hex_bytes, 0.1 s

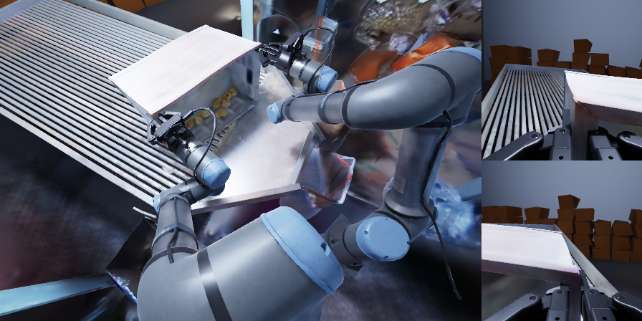R 68 469 743, -76 2 65, 65 -8 76, 10. L -282 478 408, -73 1 69, 68 -13 72, 11. Camera 800, 0 89 46, 100 0 0

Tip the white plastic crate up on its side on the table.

7FF83084982580A7FDFFF7F58277F58257FE803FFF
